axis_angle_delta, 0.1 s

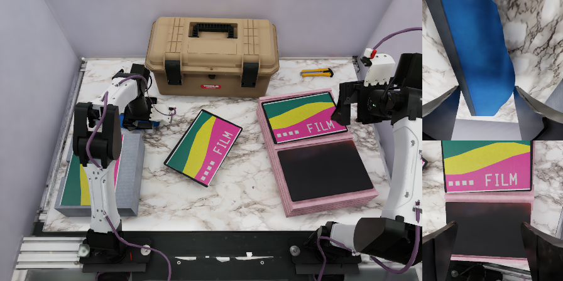R 295 -337 302, 65 17 -74, 18 -98 -6, 85. L 448 302 28, 9 3 -100, -99 6 -9, 65. Camera -156 25 960, 49 0 -87, 0 -100 0

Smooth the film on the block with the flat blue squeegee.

right position: 0.6 -0.6 3.1; rotation: -0.24 -0.95 -0.20 7.8; gripper: 8.5
left position: -0.2 -0.5 -1.3; rotation: -0.74 0.56 -0.38 2.6; gripper: 4.8
